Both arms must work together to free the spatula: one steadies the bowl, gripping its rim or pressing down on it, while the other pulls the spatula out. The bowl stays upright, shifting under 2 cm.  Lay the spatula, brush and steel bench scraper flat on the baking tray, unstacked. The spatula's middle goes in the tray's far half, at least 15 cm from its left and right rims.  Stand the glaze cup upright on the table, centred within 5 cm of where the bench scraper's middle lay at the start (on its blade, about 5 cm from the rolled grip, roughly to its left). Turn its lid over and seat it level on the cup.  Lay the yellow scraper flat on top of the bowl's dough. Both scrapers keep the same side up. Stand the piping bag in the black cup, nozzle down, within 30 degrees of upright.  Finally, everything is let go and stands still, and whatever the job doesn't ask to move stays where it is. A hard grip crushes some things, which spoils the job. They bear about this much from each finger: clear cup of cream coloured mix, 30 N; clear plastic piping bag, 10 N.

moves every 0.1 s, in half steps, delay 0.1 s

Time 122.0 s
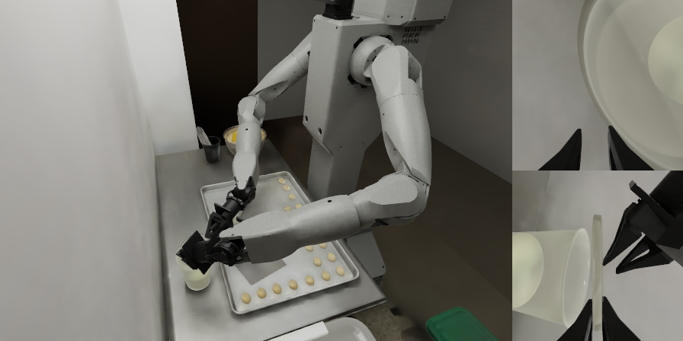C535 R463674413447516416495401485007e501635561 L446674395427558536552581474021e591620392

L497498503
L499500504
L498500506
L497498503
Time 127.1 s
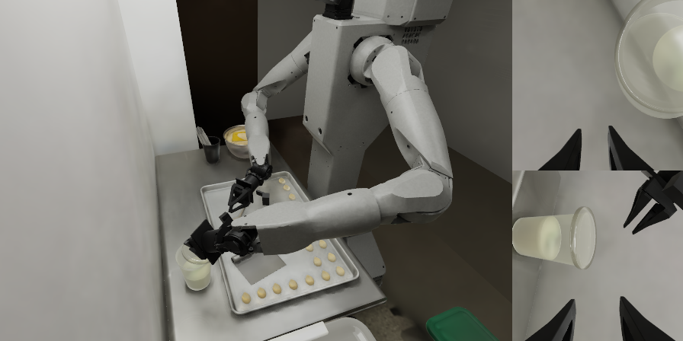C535 R480668440448515416495401486035e505641592 L456660392427557538551582474021e601612385

L553460466
Re508508502 L525480489
Re510508501 L508494502
L501502504
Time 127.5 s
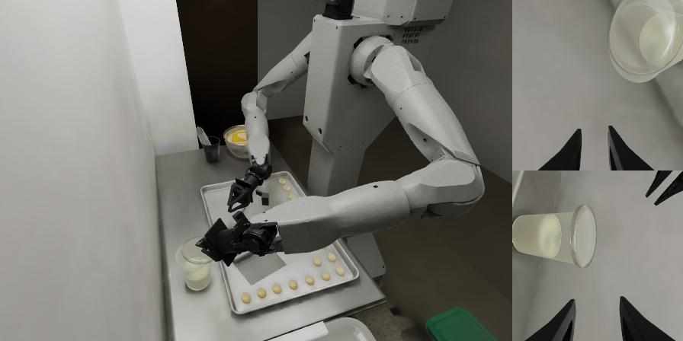C535 R478667440447515416496401485035e505641592 L465653385427558536552581473021e610603381

R506506502 L499500504
R504502501
hold
hold
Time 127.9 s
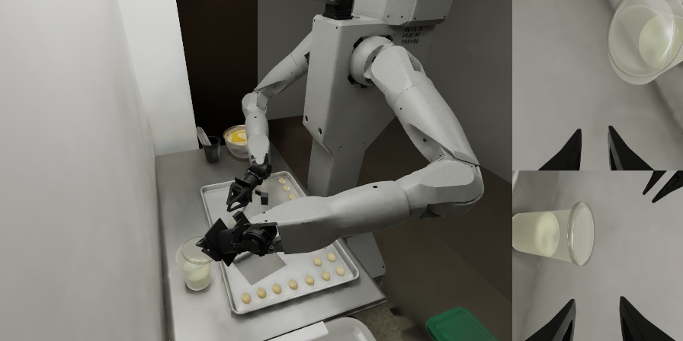C535 R479667440447515416495401485035e506641592 L465653385427558536552581473021e610604381

hold
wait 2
L489512515
L479524533
L458550566
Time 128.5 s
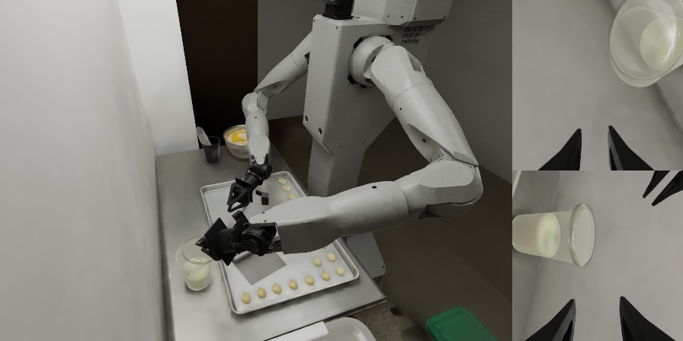C535 R479667440448515416495401486035e506641592 L464654387427558536551582474021e609605382

L445568587
L447568582
L455562561
L469550524
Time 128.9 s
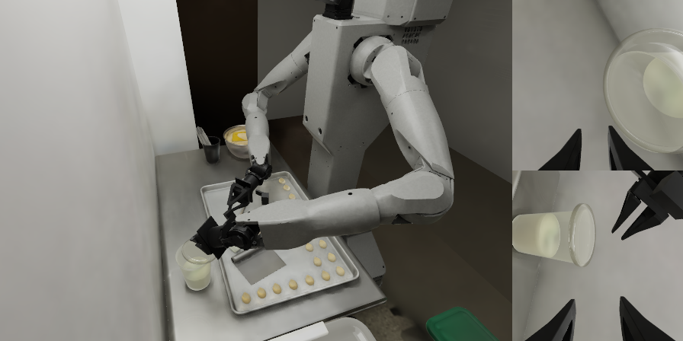C535 R479667440448515416495401485035e506641592 L456668403428558538552581474021e601615387

L479542500
L489520494
L495504496
L497496497
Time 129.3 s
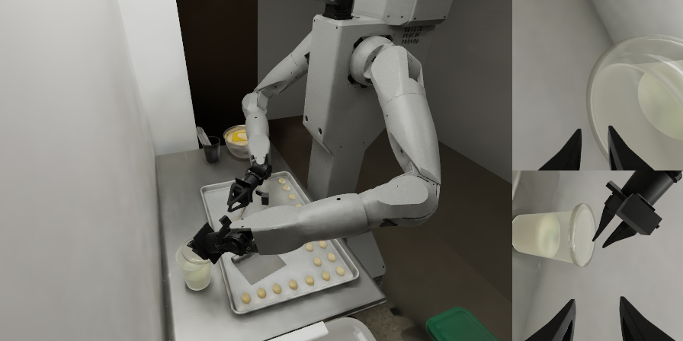C535 R479667440448515416495401485035e506641592 L453676404428558537552581474021e597620391

L497496497
L497496497
hold
hold
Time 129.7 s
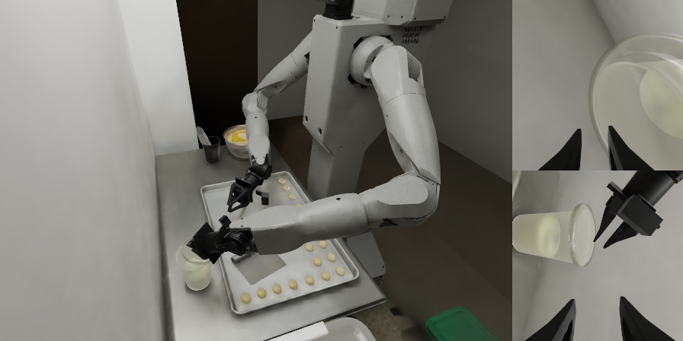C535 R479667440448515416495401485035e506641592 L452675404427558537552582474021e597620391

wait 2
L506512502
L510522503
L507526504
L505526504
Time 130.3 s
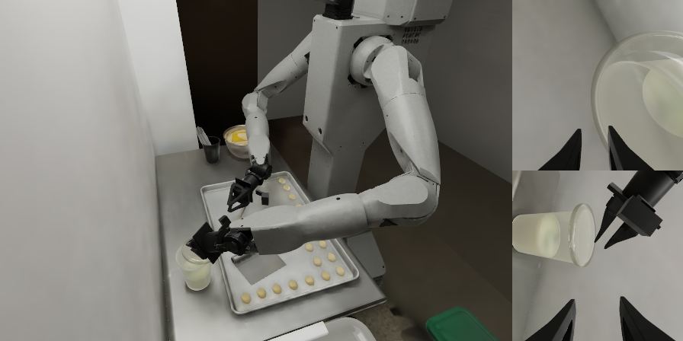C535 R479667440448515416495401485035e506641592 L452675404427557537551582473021e597620391

L506518502
L504510506
L503506503
L503508503
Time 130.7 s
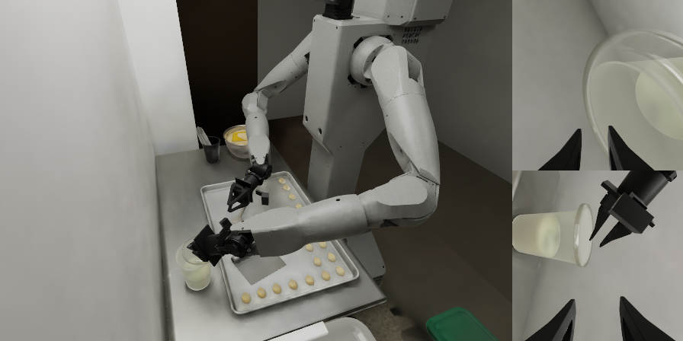C535 R479667440448515416495401485035e506641592 L452677404427558537551582473021e597621391

L503506503
L503506503
L501506503
L502504501
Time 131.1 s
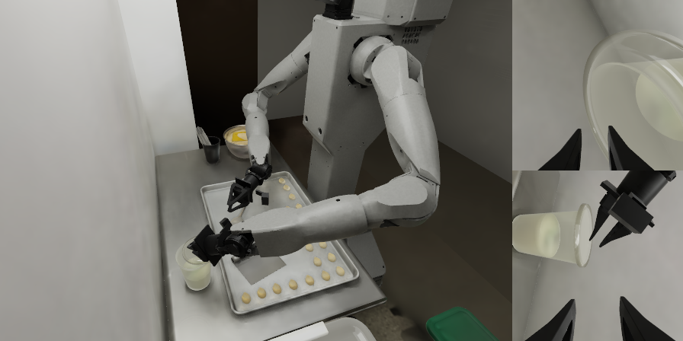C535 R479667440448515416495401485035e506641592 L452677404427557537551582474021e597621391

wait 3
L497502497
L491502495
L486502491
L485502489
L483500488
L483500486
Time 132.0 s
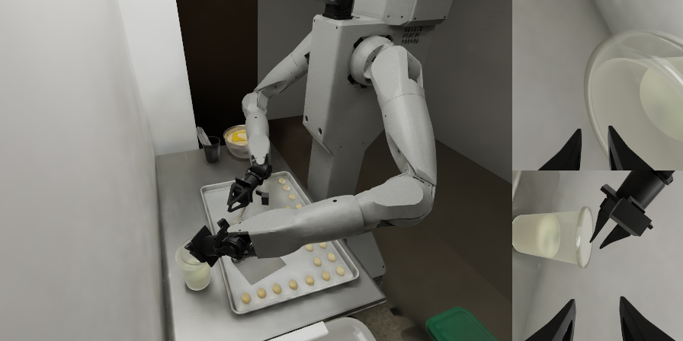C535 R479667440448515416495401485035e506641592 L450677403427557538551582475021e595621392

L485500487
L485500489
L490502491
L496502492
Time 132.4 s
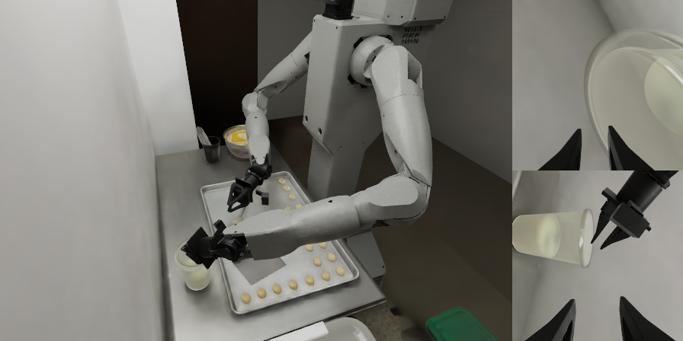C535 R479667440448515416495401485035e506641592 L448677402427557538551582475021e593622393

L499502496
L500502494
L500502494
L500502494
L500502494
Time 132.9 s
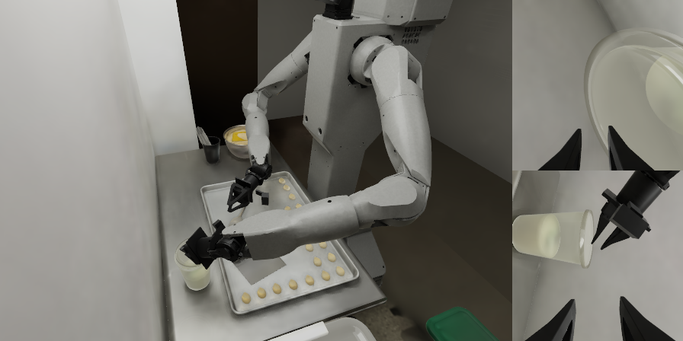C535 R479667440448515416495401485035e506641592 L447677402427557538551582474021e592622393

L499500496
hold
L496500492
L492500487
L494500487
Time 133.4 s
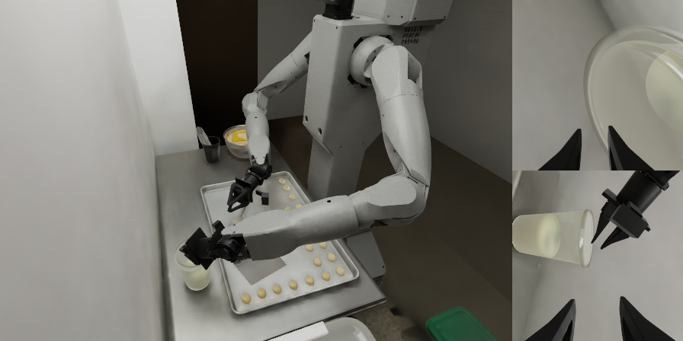C535 R479667440448515416495401485035e506641592 L447677401427557537551582474021e591622393

L497502495
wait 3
L502500501
L502498501
L501496503
L503494503
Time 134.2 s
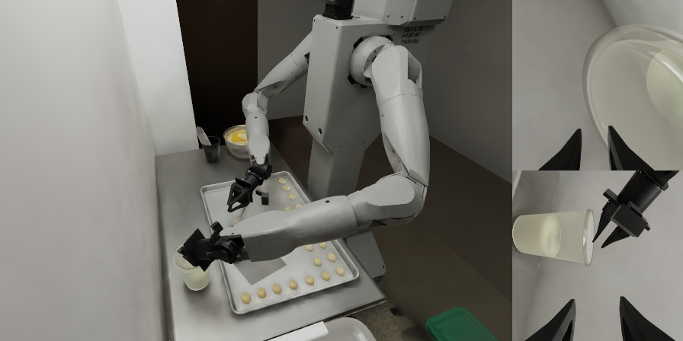C535 R479667440448515416495401485035e506641592 L446677400427557537551582474021e591622393

L501494503
L499494502
L497492501
L497494501
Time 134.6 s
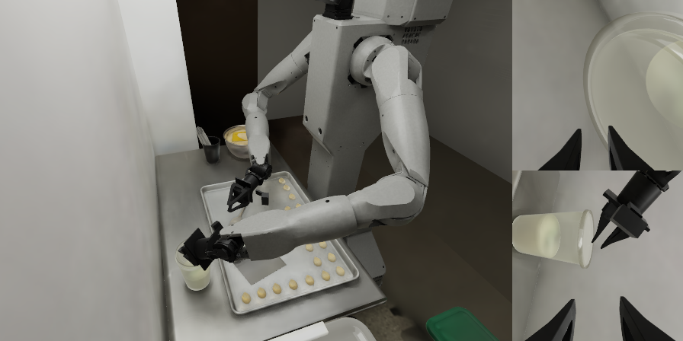C535 R479667440448515416495401485035e506641592 L446677400428558537551581473021e591622393

L497494501
L497494501
L499494502
hold
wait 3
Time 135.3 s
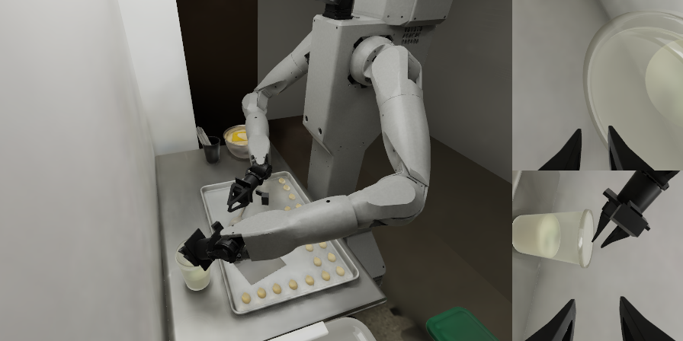C535 R479667440448515416495401485035e506641592 L447677400427558537551582473021e591622393

hold
L498492499
L500486500
L511486512
L521486521
L533496529
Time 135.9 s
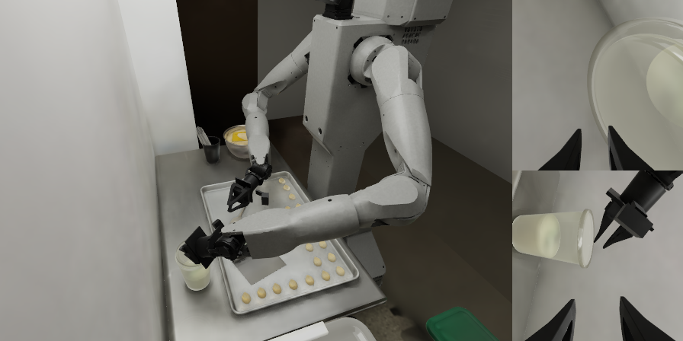C535 R479667440448515416495401485035e506641592 L448675402427558537551582473021e593621392

L540504532
L526510519
L508512502
L496512492
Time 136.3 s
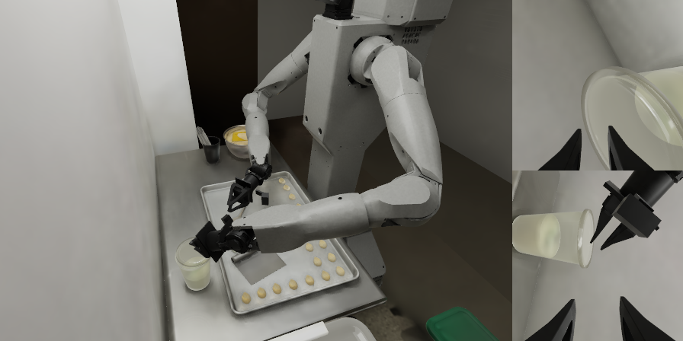C535 R479667440448515416495401485035e506641592 L454677406428559537552581473021e598620390

L494508500
L492504499
L491502495
L494502492
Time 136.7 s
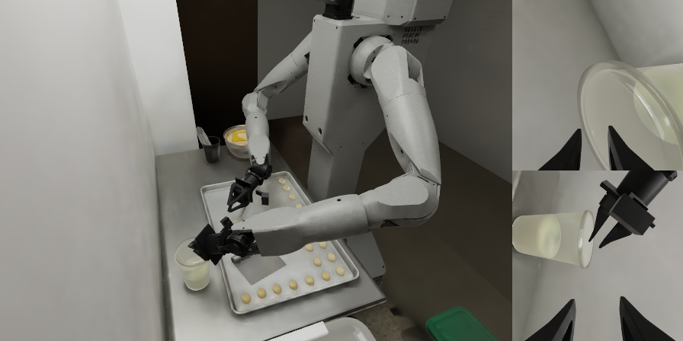C535 R479667440448515416495401485035e506641592 L453677405427557537551582475021e598621391

L494502492
L496504494
L497504497
hold
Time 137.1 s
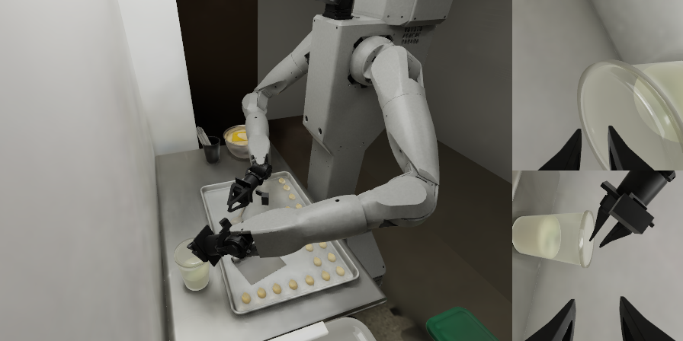C535 R479667440448515416495401485035e506641592 L452677404427557537551582475021e597621391

hold
hold
L500496500
L500488500
L500478500
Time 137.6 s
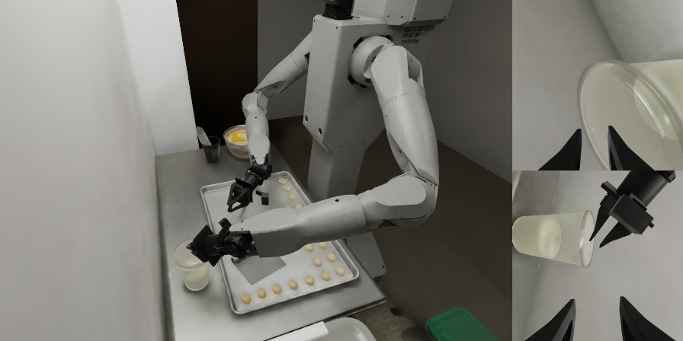C535 R479667440448515416495401485035e506641592 L452677404427558537551582474021e597621391

L499468502
L501454498
L501446496
L525434481
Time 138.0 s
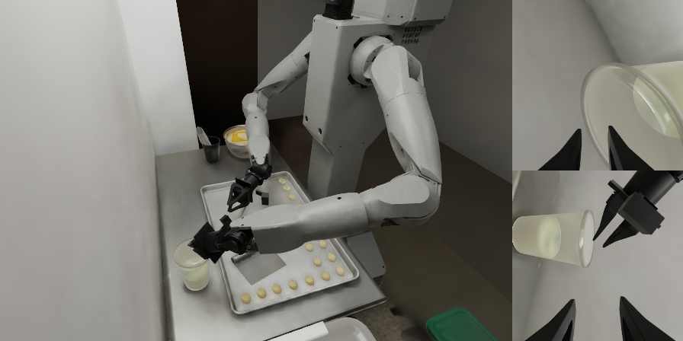C535 R479667440448515416495401485035e506641592 L453674404429560537553580473021e599618389

L548428469
L572422454
L581430450
L557456466
